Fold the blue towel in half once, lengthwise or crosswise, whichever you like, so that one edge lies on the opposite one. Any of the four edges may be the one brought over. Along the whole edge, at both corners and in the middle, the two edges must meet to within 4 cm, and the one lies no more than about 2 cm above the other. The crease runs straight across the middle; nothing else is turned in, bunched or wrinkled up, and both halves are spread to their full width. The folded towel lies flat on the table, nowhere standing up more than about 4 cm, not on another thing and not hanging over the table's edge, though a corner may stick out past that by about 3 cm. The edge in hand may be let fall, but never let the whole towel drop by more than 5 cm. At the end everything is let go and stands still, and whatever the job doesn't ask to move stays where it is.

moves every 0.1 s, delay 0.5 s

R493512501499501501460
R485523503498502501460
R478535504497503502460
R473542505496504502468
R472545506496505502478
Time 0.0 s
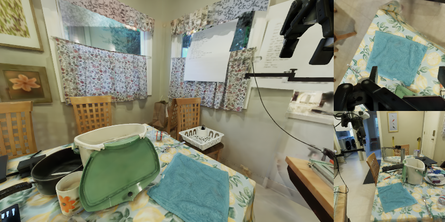C516 R564494312510596526476528407084e676419283

R478534505497504502487
R478533504497504502500
R477533504497504502500
R474537504497504503500
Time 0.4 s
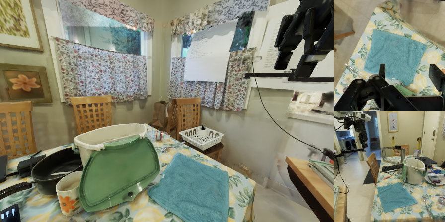C516 R560501313510597524475526407054e672418285

R480529503498504502500
R479532504498504502500
R477534504498504503500
R474538505498504503500
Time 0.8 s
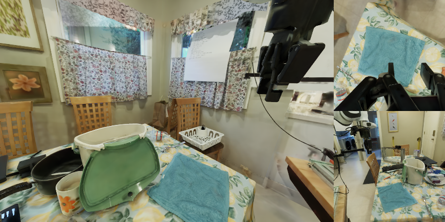C516 R554512314510597521471522407041e663416288

R480530505499503502500
R479532506499503502500
R477533507498503502500
R473537507498504503500
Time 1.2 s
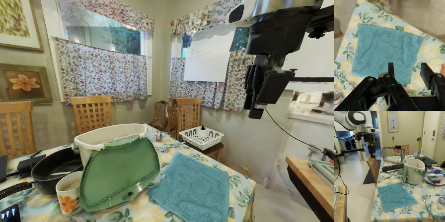C516 R548522315509598517468519407041e655416291

R478529506499503502500
R476531506499503502500
R473533506498504502500
R470537507498504503500
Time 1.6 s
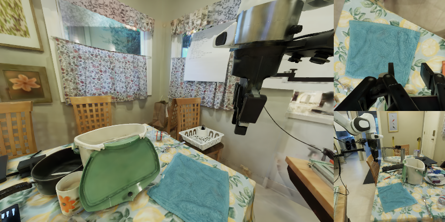C516 R543533316507599514465516408041e647416295

R475529506498503502500
R475532507498503502500
R474534507498504502500
R471538508498504503500
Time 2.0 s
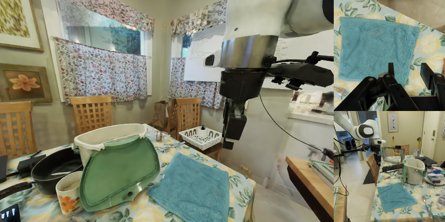C516 R539543317506599511462513409041e638418299

R476530507498503502500
R476533508498503502500
R475536508498504502500
R473540509498504503500
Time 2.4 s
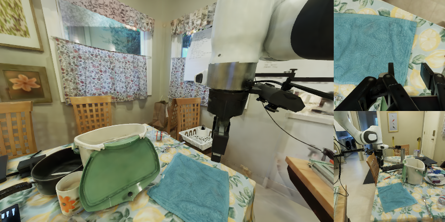C516 R534553318505600508459510409041e629421304

R477532507499503502500
R477535507499503502500
R476537507498504502500
R475542507498504503500
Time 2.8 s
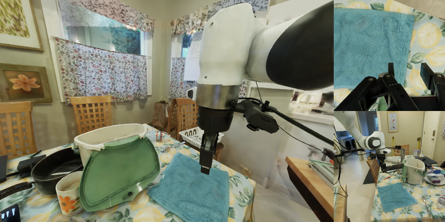C516 R529563318504600505456506410041e620426309

R479534506499503502500
R480537506500502502500
R479539505500502502500
R479541505
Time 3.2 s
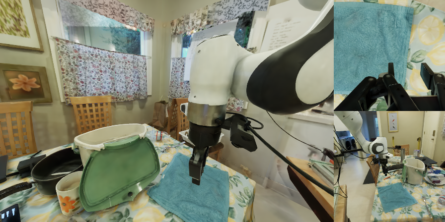C516 R525574319503600502453503412041e612431313

R481534505
R483532505
R485527505
R487524505
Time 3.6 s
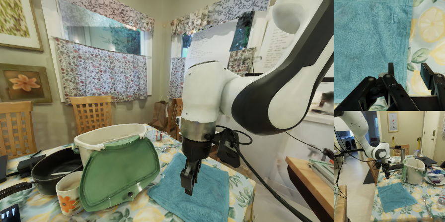C516 R521585320502600500451501413041e604438317

R488520505
R489517505
R490514505
R490512505
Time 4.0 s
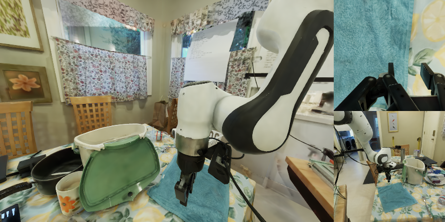C516 R519595320502600499450500413041e598445319

R490511505
R491510505
R491511505
R492508504
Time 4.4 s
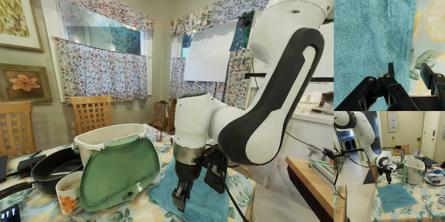C516 R518601321502600499450500413041e595449320

R492505504
R492502504
R492501505
R493500505
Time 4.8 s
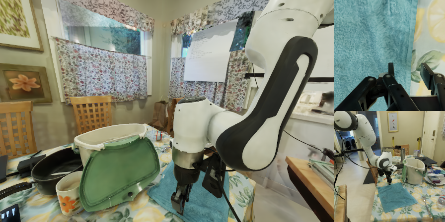C516 R517604321502600499450500413041e594451320

R494501504
R496501502
R498501501
hold
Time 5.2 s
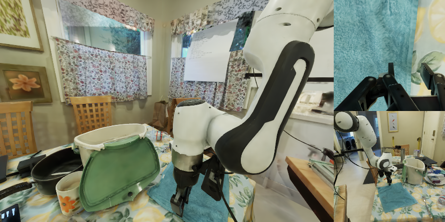C516 R517605321501600499450500413041e593453320

hold
hold
hold
R500502499
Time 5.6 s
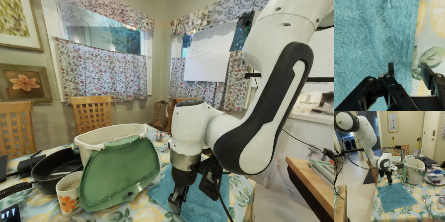C516 R515605322500600500450501413041e592453320

R500505498499501500500
R500506498
R500508497
R499509497
R499508498
R499508498
R499509499
R499508500
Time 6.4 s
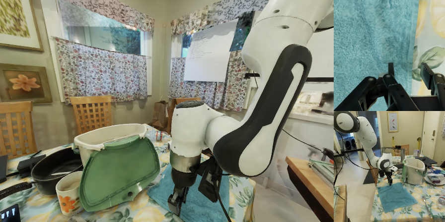C516 R515606322500600500449500414041e592454320

R499509500
R499510500
R499509500
R499509500
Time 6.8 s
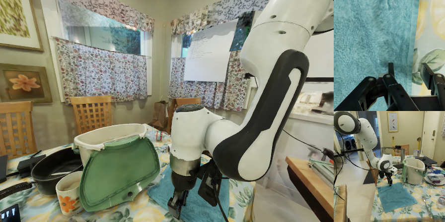C516 R515609321501600500449500414041e591456320

R500500500
hold
hold
hold
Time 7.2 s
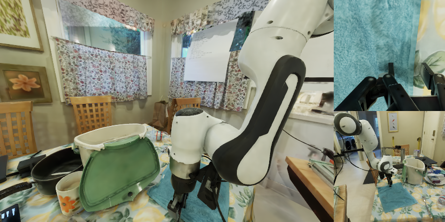C516 R515611321501600500449500414041e590457320

R500500500500500500460
R500500500500500500460
R501500500500500500463
R503502498500500499472
R505503499500500499482
R505503501500500499491
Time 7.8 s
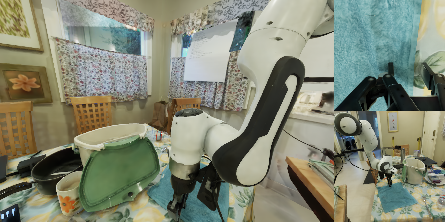C516 R515611321500600500449500414038e590458320

R505503501500500499491
R505502500500500499491
R505502500
R504502500
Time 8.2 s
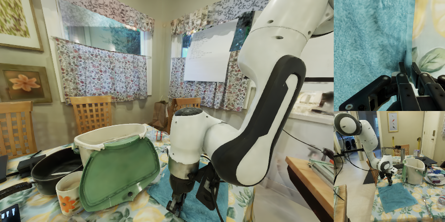C516 R514610321500600500449500414009e589458319

R504502500
R504501500
R506495496493500503491
R509488492486500507491
R513477489480500511491
R516466486476499513491
R518453492476499514491
R517442499477498515491
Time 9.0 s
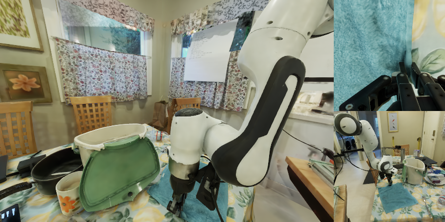C516 R514611321500600500449500414009e591458322

R516434513478498516492
R517431523478498516492
R513448520485498512492
R506466511491498508492
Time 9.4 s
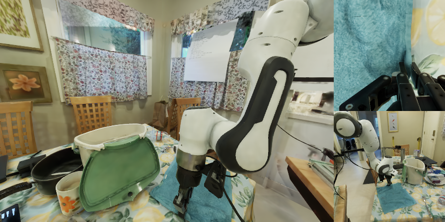C516 R519607318491597479449477417009e600456336

R499481498496498505492
R493488489498498503492
R491488489499498502492
R491488496
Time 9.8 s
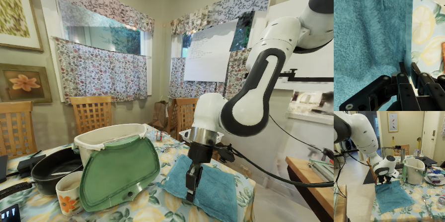C516 R525591324478588459454453424009e617454353

R493490501
R496493506
R498495508
R499497507
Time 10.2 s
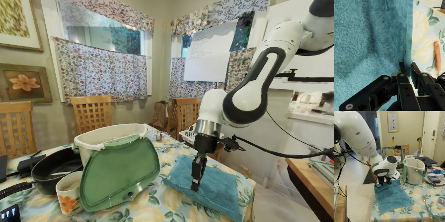C516 R526589324476586455456449426009e625454358

R500498504
R502499502
R502501500
R502501499
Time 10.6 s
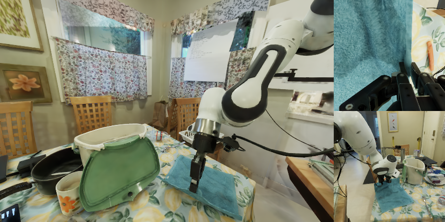C516 R524587323475585454457448426009e624453357

R502501499
R502501499
hold
hold
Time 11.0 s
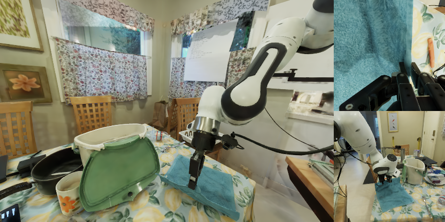C516 R524586324475586456458449425009e625452357

hold
hold
R507488512494500503491
R513474523489500507491
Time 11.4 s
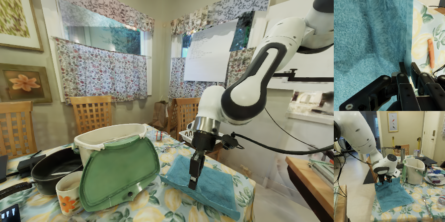C516 R524587324475586455458449425009e625452357

R520462539484499510491
R525457548482499512492
R523465547484499511491
R517474542487499510491
R511480537489499509491
R501486523492499508491
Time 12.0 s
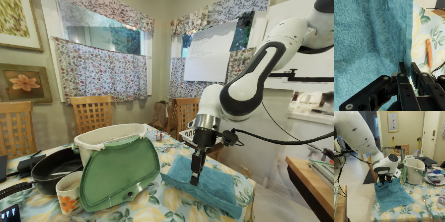C516 R528582329475583450459444428009e633452360

R500492525494499506492
R503498529496498505492
R507502537497498505491
R506503532498499504492
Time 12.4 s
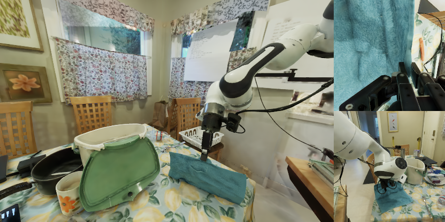C516 R539573345471574440463433435009e650453365

R508511534499499504492
R509518534499499504492
R511524538499499503492
R507521530499499503492
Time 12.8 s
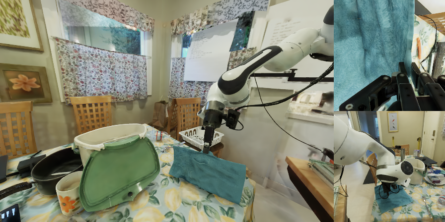C516 R542572352470571437466430437009e655455367

R507526529499498503492
R507532529499498503492
R508538532500498502492
R505533526
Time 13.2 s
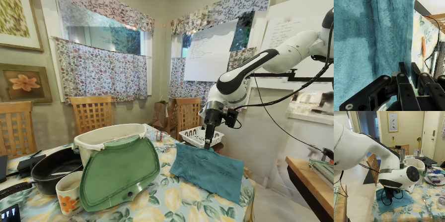C516 R547575361470571436467429437009e657458368

R503538524
R502540521501498501492
R502541520502498501492
R501539518502498501492
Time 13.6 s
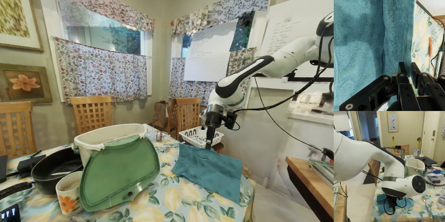C516 R552581369470570435468429438009e657462371

R499530514
R499527511
R499526510502498500492
R499525509
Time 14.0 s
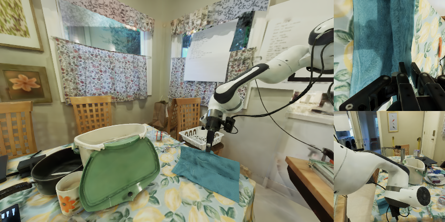C516 R554590375470570436468429437009e657468373

R499524507
R499523506
R499523506502499500492
R500523506
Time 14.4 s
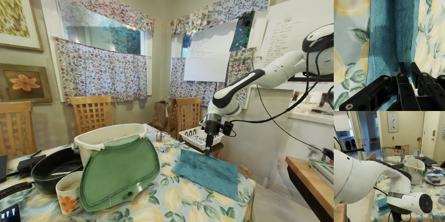C516 R555595378470571436469429436009e655473375

R499523506
R498520505
R498518504
R497516503
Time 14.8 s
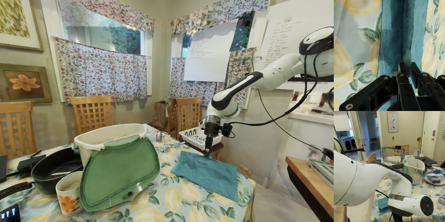C516 R556599380471572436469430435009e654474375

R497515503
R497514503
R498514503
R497513502
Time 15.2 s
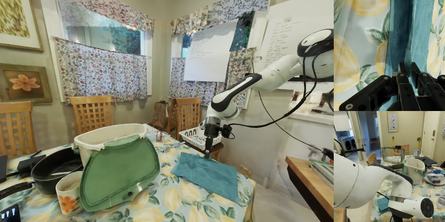C516 R556601380472572437468431435009e653476376

R497510502
R497506502
R498502502
R499499501
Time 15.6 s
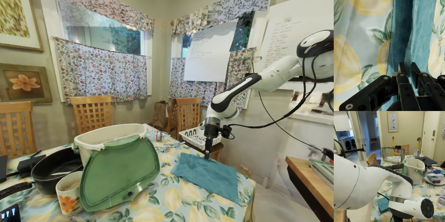C516 R556602381472572437469431435009e653477376

R500497501
R500497500
R501497500
R501497499
